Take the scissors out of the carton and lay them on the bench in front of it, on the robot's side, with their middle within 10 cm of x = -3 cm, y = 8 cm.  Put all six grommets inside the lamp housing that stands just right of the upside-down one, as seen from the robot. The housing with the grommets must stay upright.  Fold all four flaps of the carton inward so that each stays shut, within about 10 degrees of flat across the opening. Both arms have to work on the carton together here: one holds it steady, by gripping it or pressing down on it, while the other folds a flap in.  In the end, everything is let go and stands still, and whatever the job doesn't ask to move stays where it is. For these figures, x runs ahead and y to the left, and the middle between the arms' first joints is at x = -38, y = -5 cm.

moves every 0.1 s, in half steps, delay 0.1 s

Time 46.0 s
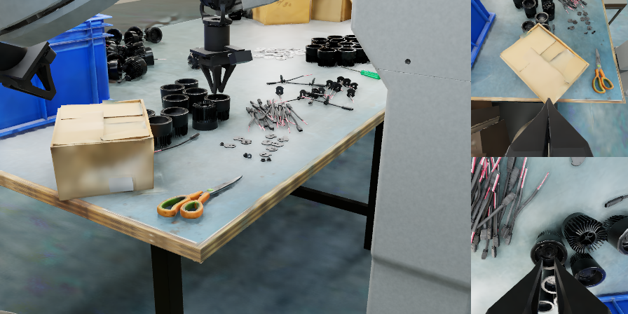C523 R488594554500600500418500442018e592513574 L427566455534577554584500447000e470512337

hold
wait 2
R501484490500500500509
R505472481500500500509
R509478455500496500506
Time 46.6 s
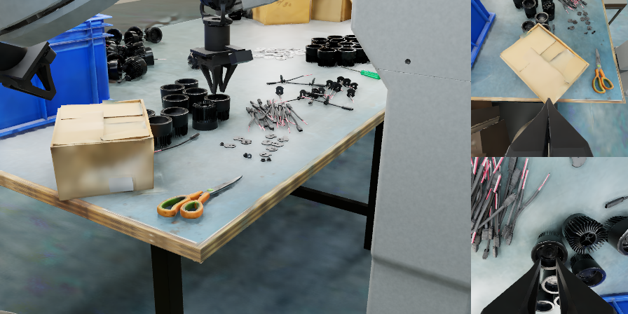C523 R489593552500600500419501441027e592513574 L427566455534577554584500447000e470512337

R517494434500492500500
R516500428500490502500
R513502450500492500500
R515506448498494500500
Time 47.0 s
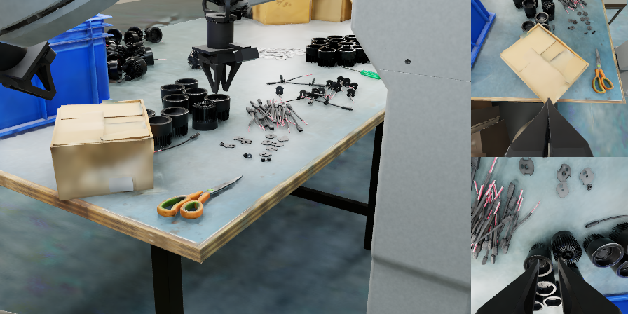C523 R491591540499600500422499437028e592514573 L427566455534577554584500447000e470512337

R515502440500494500500
R517502424500490500500
R511502441498492500500
R512504443498492500500
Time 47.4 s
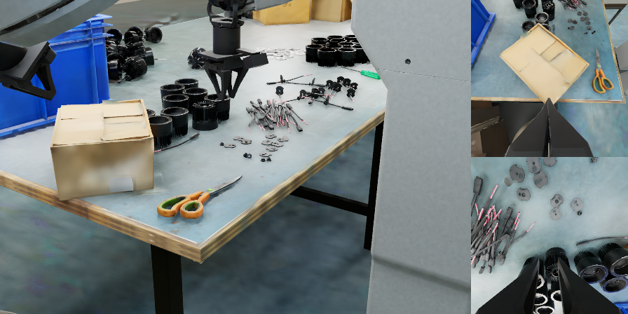C523 R494591531500600500425500434028e592516572 L427566455534577554584500447000e470512337

R516502438500492500500
R517502426500490500500e494526482
R512502443500494500500e496522484
R516510438498494500500
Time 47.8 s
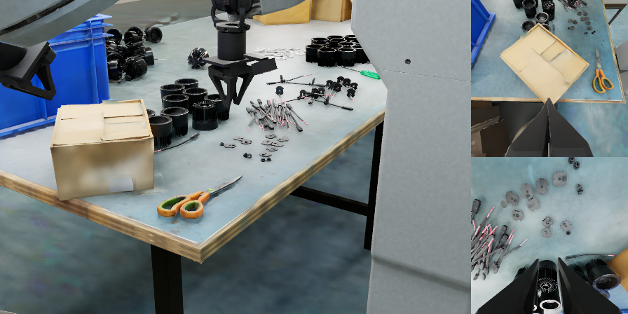C523 R497592520500600500428500430028e591519570 L427566455534577554584500447000e470512337

R516510436500492500500
R517510426500490500500
R508504444498492501500
R511514447498492500500
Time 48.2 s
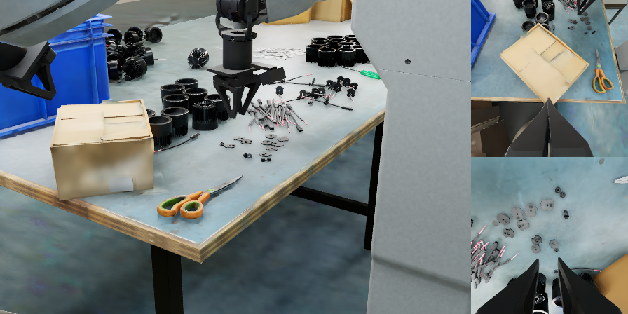C523 R499594508500600500432500427028e589522567 L427566455534577554584500447000e470512337

R512522452500494500500
R510522453500494500500
R512520453498494500500
R507514463
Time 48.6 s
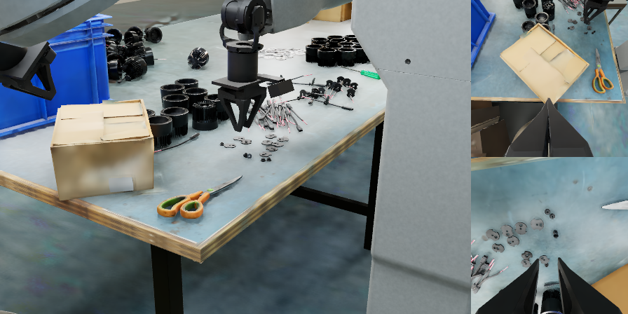C523 R502598500500600500435500424028e587526565 L427566455534577554584500447000e470512337

R504508478500498500500
R501512490
R497516495
R500518498
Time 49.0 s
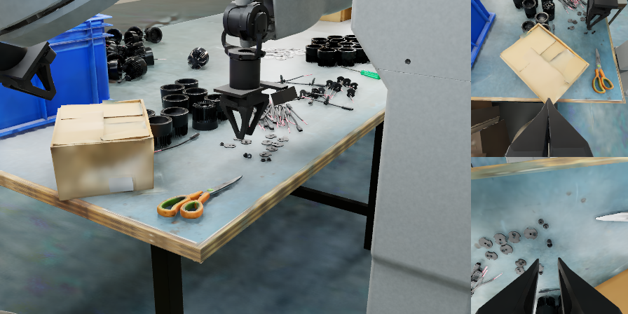C523 R502600496500600500436500423028e586528563 L427566455534577554584500447000e470512337

R502518499
R501512496
R499512498
R499512496
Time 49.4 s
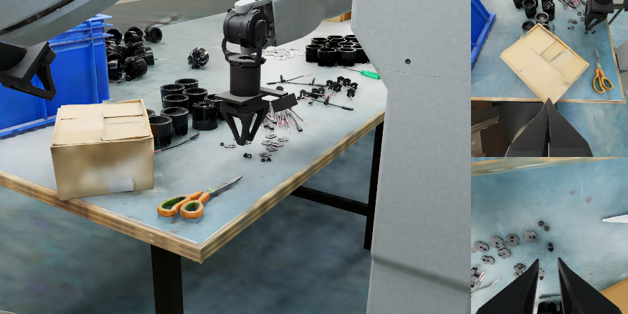C523 R503603497500600501436501423028e587528562 L427566455534577554584500447000e470512337

R500512498
R501506496
hold
hold
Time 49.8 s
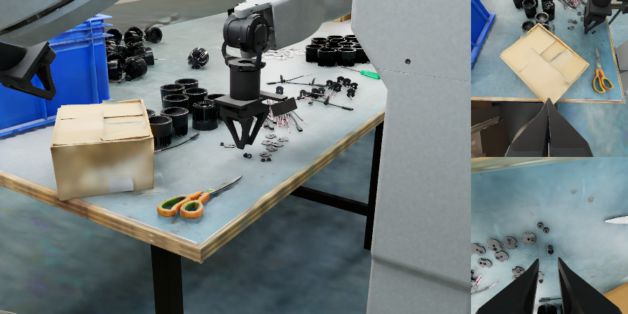C523 R503604497500600501436501423028e587529562 L427566455534577554584500447000e470512337

hold
R502512492
R503524486
R507528487
R506522491
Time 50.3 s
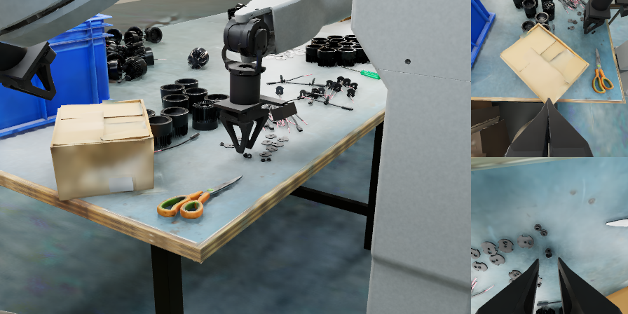C523 R503607495500600501436500423028e586530561 L427566455534577554584500447000e470512337

R500512498
R500506502
R498504500500500502472
R498504501500500502472e505508495
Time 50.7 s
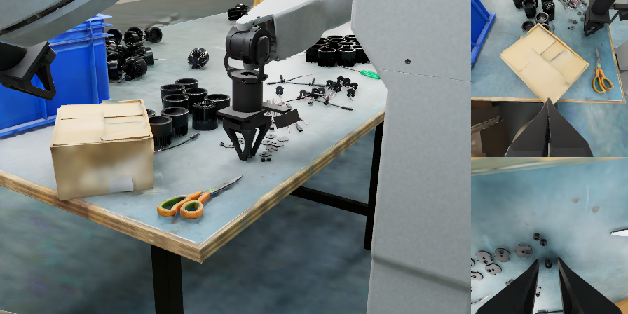C523 R504609495501600501437501423015e587531560 L427566455534577554584500447000e470512337

R498502500500500502486
R503504497500500500493
R500502500500500500493
R500500500500500500493
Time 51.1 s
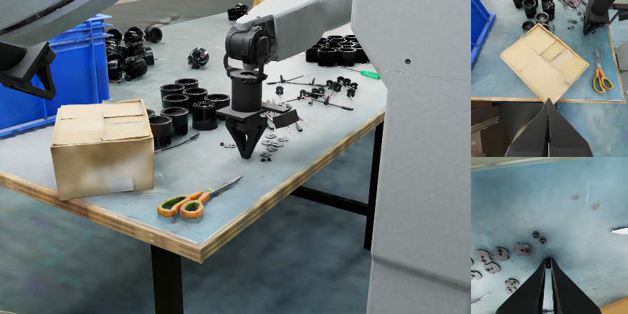C523 R503609495500600501437500423008e587531560 L427566455534577554584500447000e470512337

R495464521500502500493
R489428543500504500493
R488410557500506500493
R477406573501508502493
R484440572
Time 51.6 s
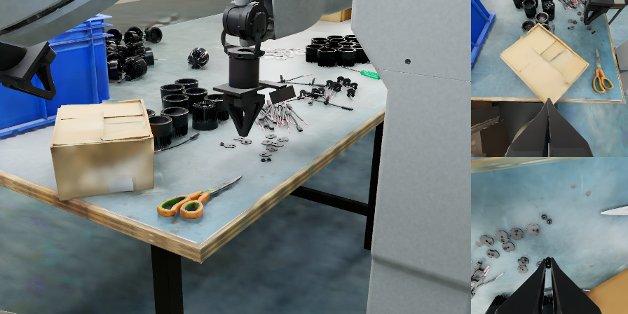C523 R501597501499600499434499425008e588527564 L427566455534577554584500447000e470512337

R487470575502504499493
R492486562
R492496562500504498493
R487496569
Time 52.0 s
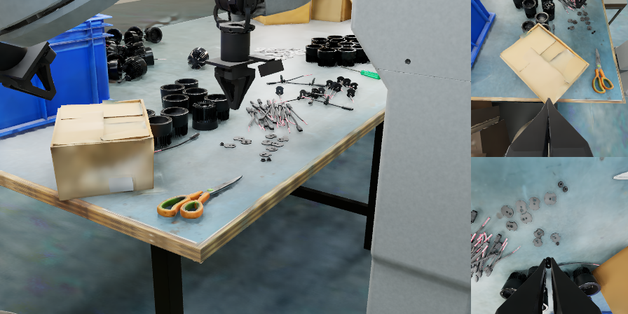C523 R498591514499600500433500426008e590521569 L427566455534577554584500447000e470512337

R487500573502504499493
R484494578502506500493
R483494574
R487498573500506498493
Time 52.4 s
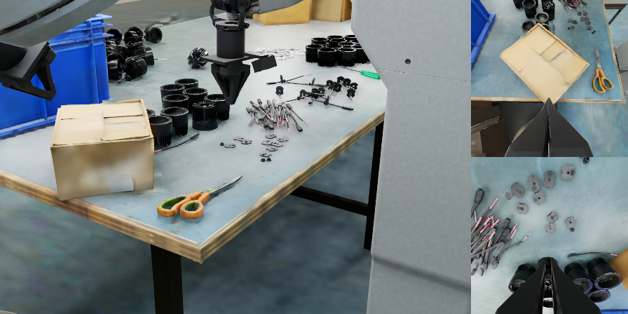C523 R495591527500600500431500427008e593518571 L427566455534577554584500447000e470512337

R486498573502506499493
R484496572
R484496570500504500493
R487496569
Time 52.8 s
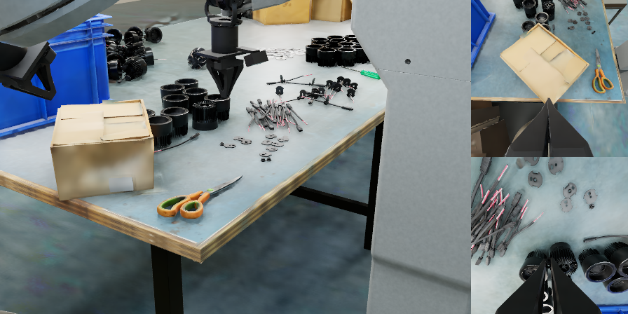C523 R492592542500600500429500429008e593515573 L427566455534577554584500447000e470512337

R489496561500504500493
R491496549
R492496539
R494496531500502500493
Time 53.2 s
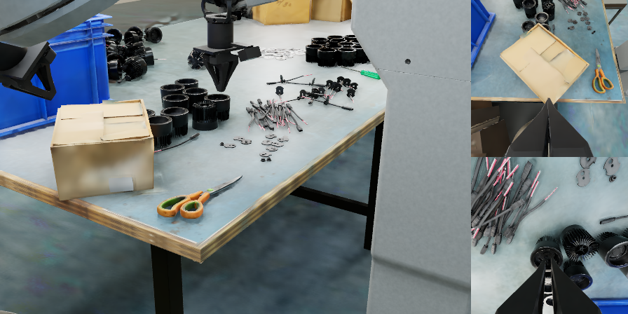C523 R490592551500600501428500430008e593513574 L427566455534577554584500447000e470512337

R497496520
R499502512
R498506510
R499510512
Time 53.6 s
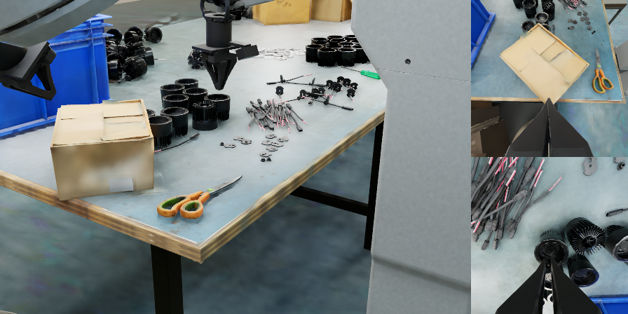C523 R489592555500600500427500431008e593513574 L427566455534577554584500447000e470512337

R499510510
R499508510
R499508506
R498508501
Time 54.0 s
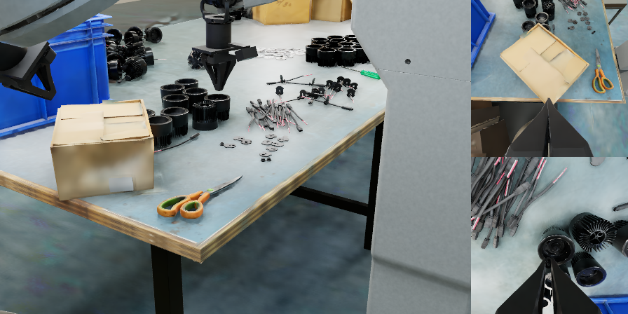C523 R489594558500600500427500432008e593513574 L427566455534577554584500447000e470512337

R499504498
hold
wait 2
R502500500500500498514
R502500500500500498513
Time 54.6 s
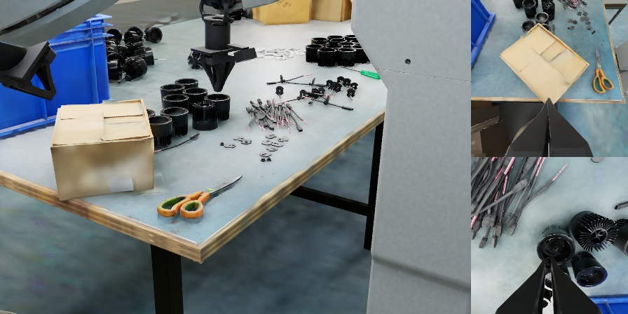C523 R488594558499600500427500432009e593513574 L427566455534577554584500447000e470512337

R499500498500500500511
hold
hold
hold
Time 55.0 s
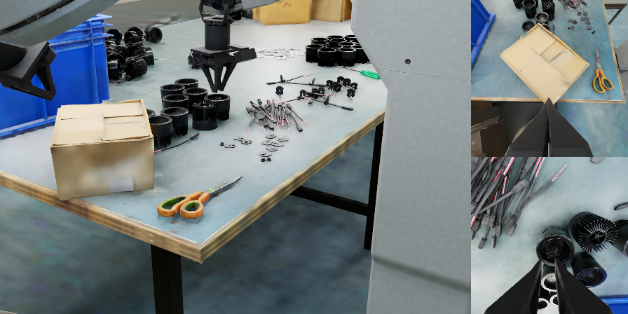C523 R488594558499600500427500432019e593513574 L427566455534577554584500447000e470512337

hold
R501486490500500500509
R503472480500500500509
R501478455500492500506
R502492435500484502500
R502500428500478502500
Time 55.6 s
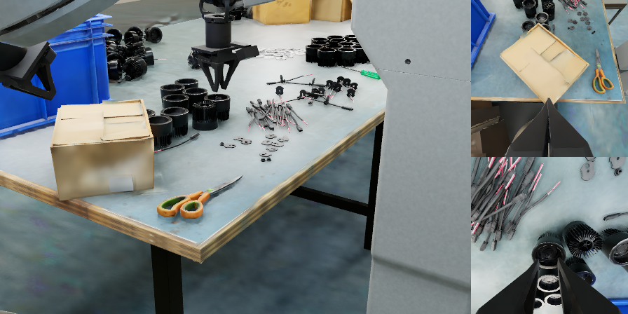C523 R489592552500600500430500429028e592513573 L427566455534577554584500447000e470512337

R503502449500484500500
R501500449500486500500
R503502441500482500500
R504502427500478500500
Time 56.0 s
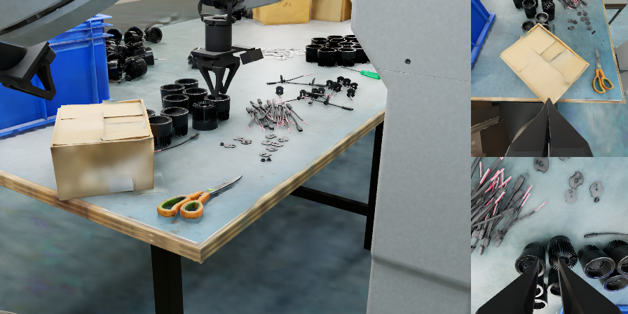C523 R489591540500600501439500421028e590515572 L427566455534577554584500447000e470512337

R502502445498484500500
R502504445498484500500
R505506439500482500500
R506506429502478500500
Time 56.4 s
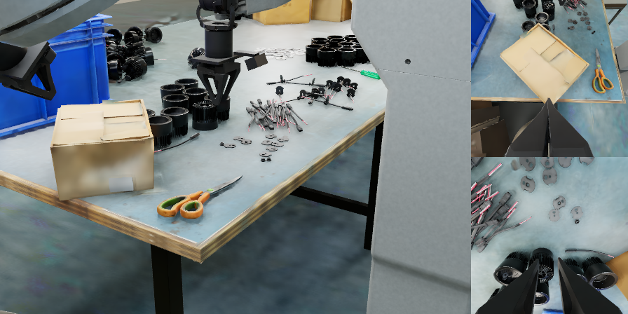C523 R490592528500600500449500414028e587517570 L427566455534577554584500447000e470512337

R503506447500484500500
R500516451498486501500
R501524457500486502500
R504526460500486500500
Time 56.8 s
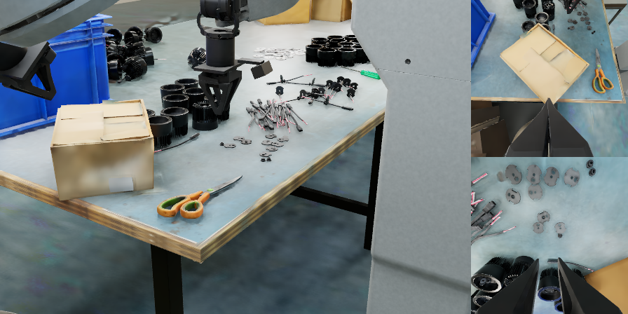C523 R491594518500600501459500409028e585519568 L427566455534577554584500447000e470512337

R506524462499486498500
R501518465498488500500
R498508485
R499512498
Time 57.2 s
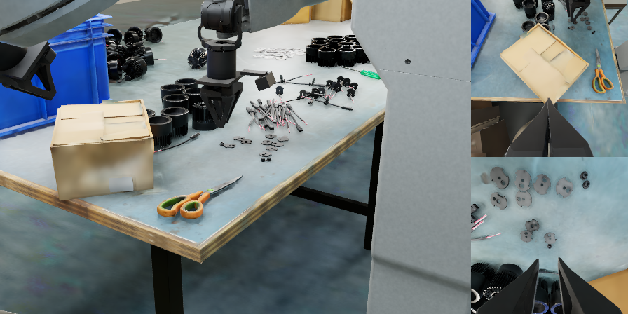C523 R491599511500600500466500406028e583522566 L427566455534577554584500447000e470512337

R500516502e493494502
R501518502e493494502
R500514502
R493508504
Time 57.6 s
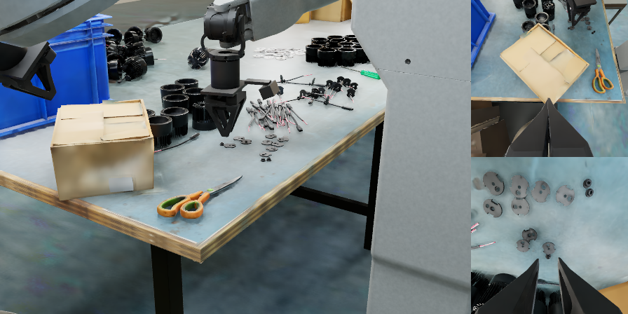C523 R494603510502600500468500405028e582522566 L427566455534577554584500447000e470512337

R493508504
R496512501
R498510501
R498504500
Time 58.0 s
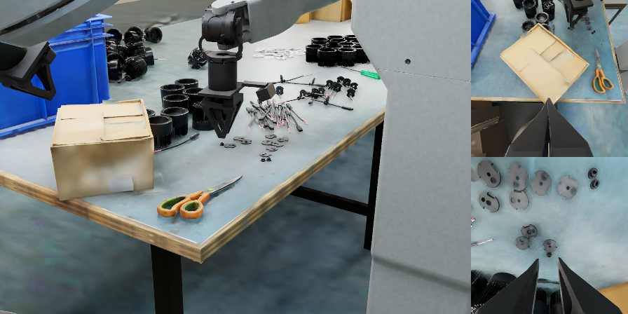C523 R492604511501600500467501405028e582522565 L427566455534577554584500447000e470512337

hold
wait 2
R498508501
R496514501
R498518501
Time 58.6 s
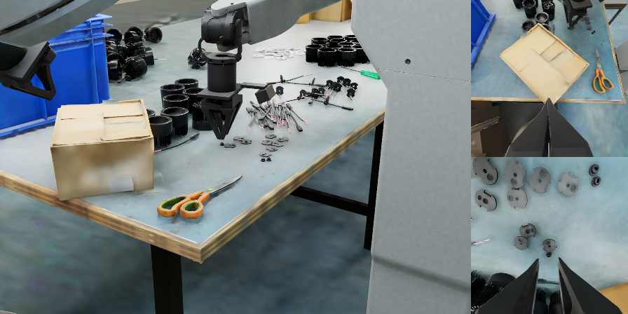C523 R491605511500600500467500406028e582523565 L427566455534577554584500447000e470512337

R498514500
R500514500
R500514500
R500512500
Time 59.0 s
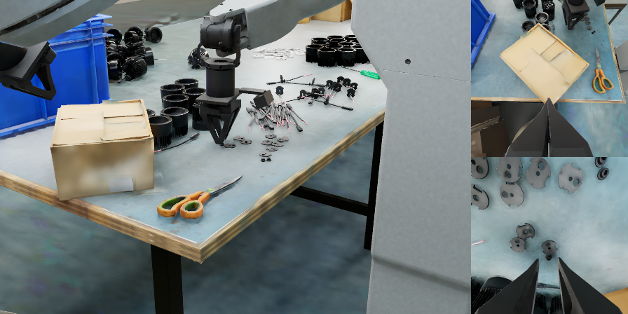C523 R491608512500600500467500406028e581524564 L427566455534577554584500447000e470512337

R500508500
R500504500
R500502500500500500472
R500502500500500500472
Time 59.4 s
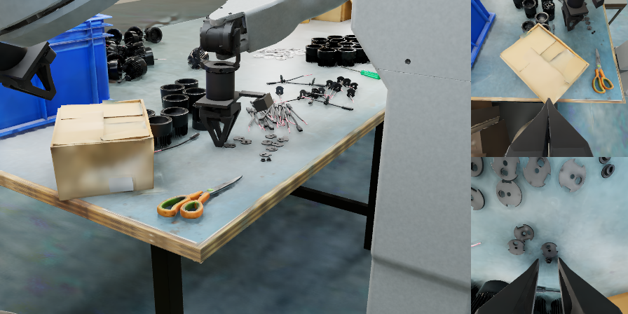C523 R491609512500600500467500406015e581524564 L427566455534577554584500447000e470512337

R500502500500500500486
R500500500500500500493
R500500500500500500493
R502500500500500500493
R500500500
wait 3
R501460513500510500493
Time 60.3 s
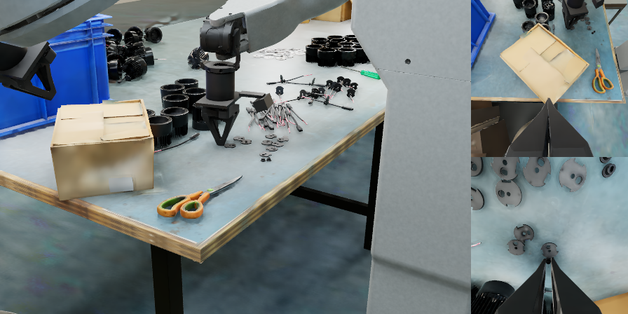C523 R491609512500600500467500406008e581524564 L427566455534577554584500447000e470512337

R500418525500520500493
R499404535500524502493
R489404561503526503493
R496444571502524500493
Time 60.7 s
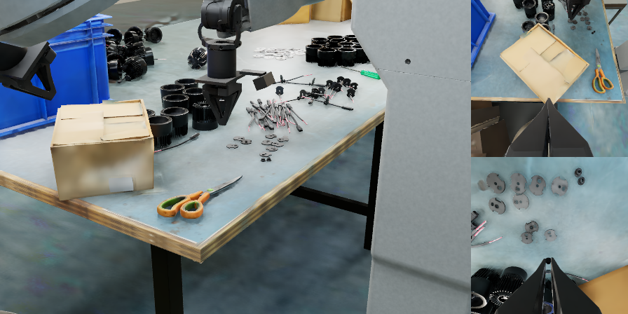C523 R491596514500600499456499410008e584520567 L427566455534577554584500447000e470512337

R499478576500520500493
R503496571500516500493
R507502570500516498493
R502498573500518500493
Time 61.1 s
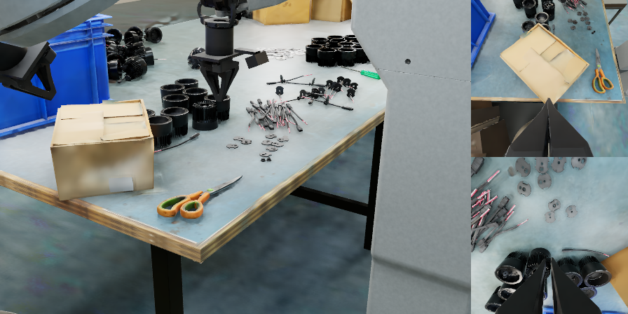C523 R490591528500600501445500417008e588515572 L427566455534577554584500447000e470512337

R500498574500518500493
R500498574500518500493e523498506
R500500564500516500493e520500503
R502500550500512500493
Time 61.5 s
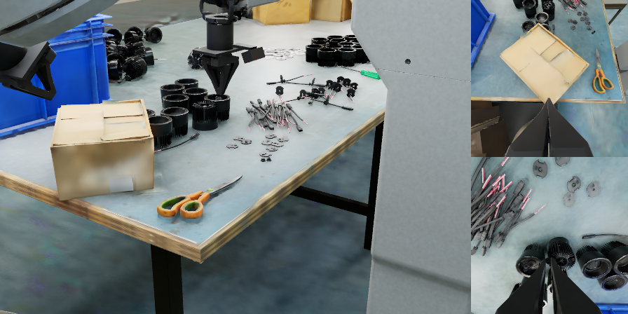C523 R489590542499600501435500424008e592514573 L427566455534577554584500447000e470512337

R507506537500508498493
R505502530499508498493
R503500521
R500504515
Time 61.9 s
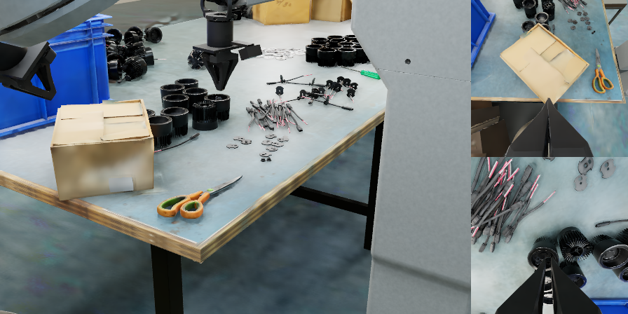C523 R490591549500600501431501428008e593513574 L427566455534577554584500447000e470512337

R501508513
R501510513
R501510513
R501510511
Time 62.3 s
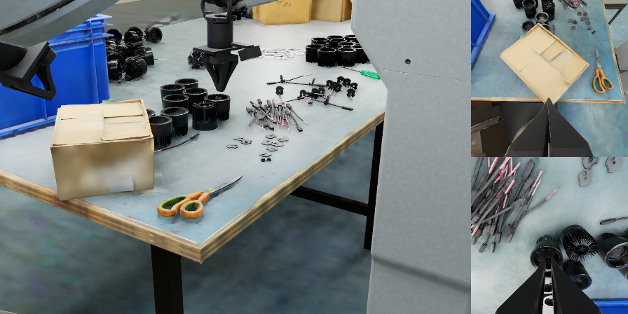C523 R490592551500600500430500429008e593513574 L427566455534577554584500447000e470512337

R500510508
R499510504
R501506502
hold
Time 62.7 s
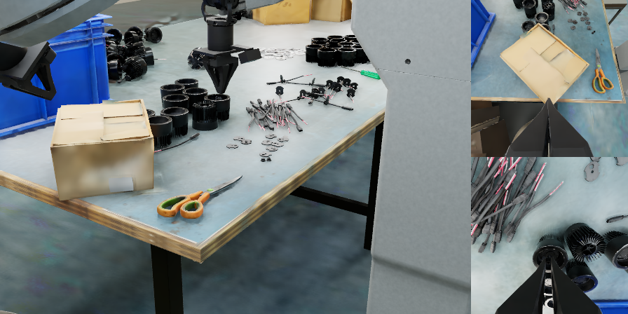C523 R490594553500600500430500429008e594514574 L427566455534577554584500447000e470512337

hold
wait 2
R500500500500500500514
R500500500500500500513
R500500502500500500511
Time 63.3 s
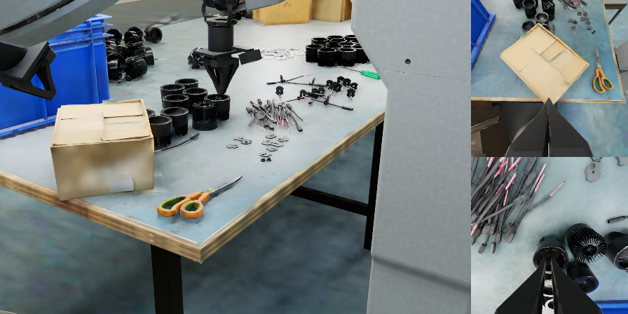C523 R490594553500600500430500429018e594514574 L427566455534577554584500447000e470512337

hold
hold
hold
hold
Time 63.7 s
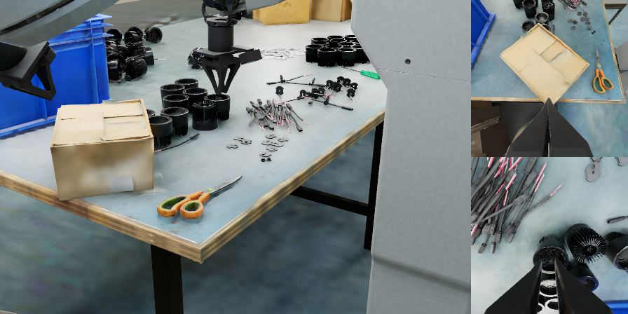C523 R490594553500600500430500429019e594514574 L427566455534577554584500447000e470512337

R502486490
R505472481
R513478456500488500500
R520492437500476502500
R520500447500478500500
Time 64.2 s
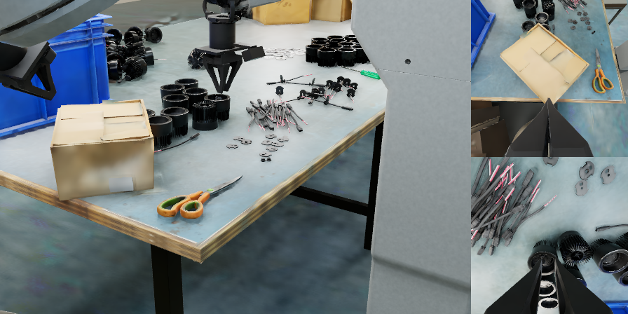C523 R492591545499600500436500423019e594514574 L427566455534577554584500447000e470512337

R520502445500478500500
R522502439500476500500
R520502445500478500500
R519502441498478500500
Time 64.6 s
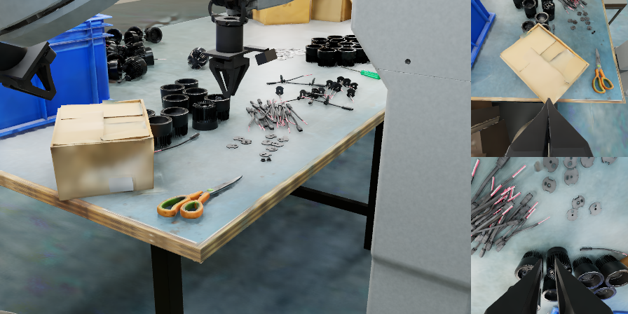C523 R496591534500600500449500414019e595514573 L427566455534577554584500447000e470512337

R520502437500474500500
R516500446500478500500
R518500437498478500500
R519500433500474500500
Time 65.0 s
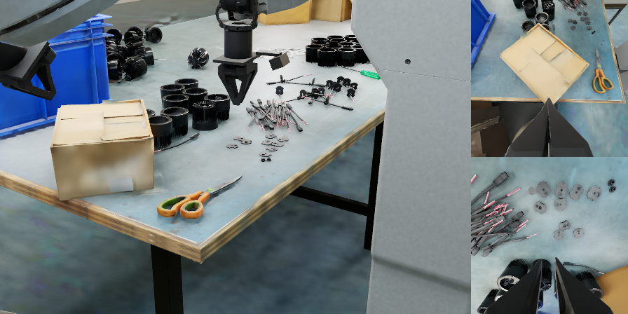C523 R500592525500600500461500408019e595516573 L427566455534577554584500447000e470512337

R516502444500478500500
R518502437498476500500e480498497
R519502435500474500500e476498498
R513498448500478500500
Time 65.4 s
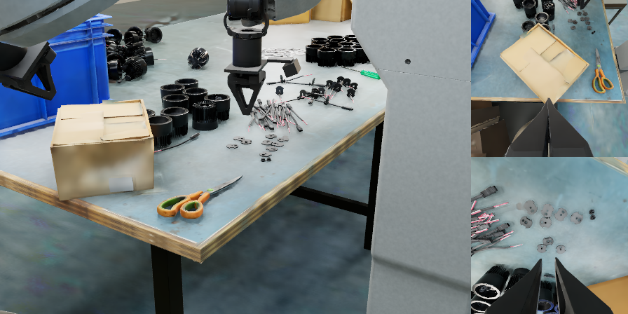C523 R507595511502600501480501402019e592517571 L427566455534577554584500447000e470512337

R506500444500478502500
R511512441500474502500
R514514446500478500500
R518516447498480500500
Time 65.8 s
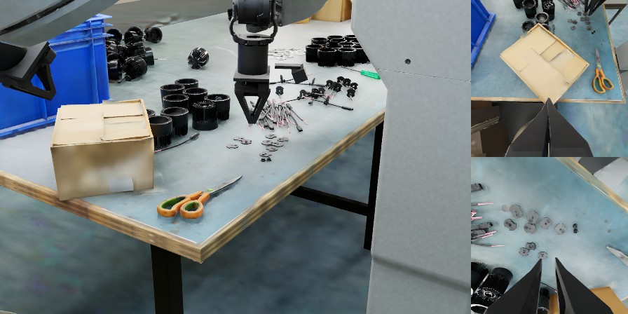C523 R507595503500600501494501400019e589519570 L427566455534577554584500447000e470512337

R514518454500480500500
R513518458500482500500
R512514462498486500500
R506508475498492500500
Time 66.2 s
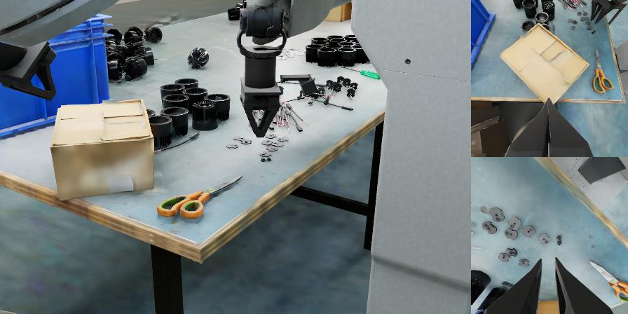C523 R510599493500600501508501400019e587522567 L427566455534577554584500447000e470512337

R501512490
R499516498e494500499
R500518498e494500499
R500516500
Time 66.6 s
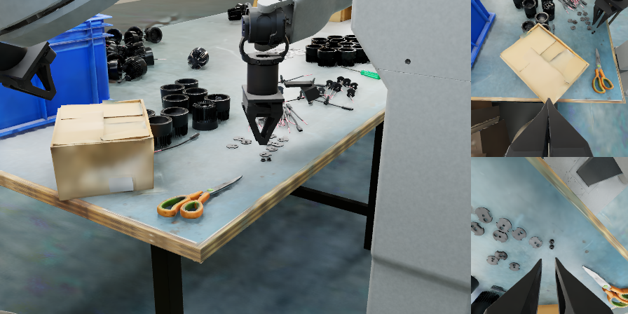C523 R511601492501600500510500400019e586523566 L427566455534577554584500447000e470512337

R498510501
R496510501
R496512499
R498510500
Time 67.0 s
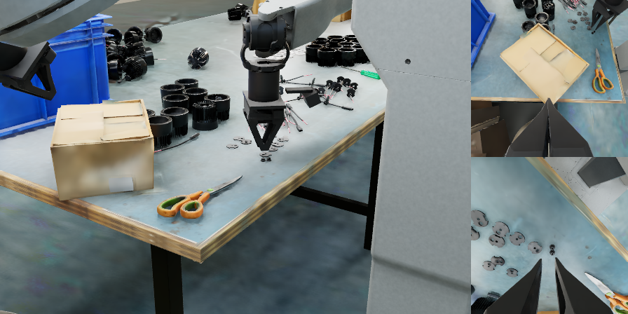C523 R511604492501600501510501401019e586523566 L427566455534577554584500447000e470512337

R500506498
hold
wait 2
R500510492
R503522486
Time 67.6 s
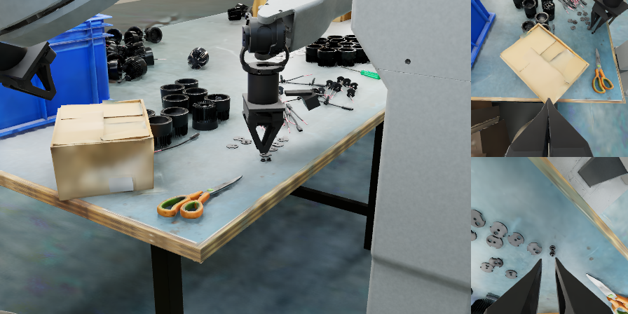C523 R511605492500600501510501401019e586525565 L427566455534577554584500447000e470512337

R503524488
R504520493
R502512500
R500506500
